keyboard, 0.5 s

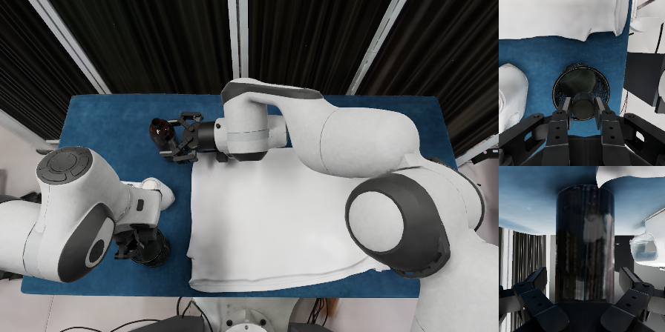R -228 766 387, -97 25 6, -6 1 -100, 85. L -248 710 111, -1 99 -14, 1 -14 -99, 26. Camera 857, 0 93 37, 100 0 0

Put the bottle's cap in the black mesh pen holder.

L> a1 f40 s6 x26
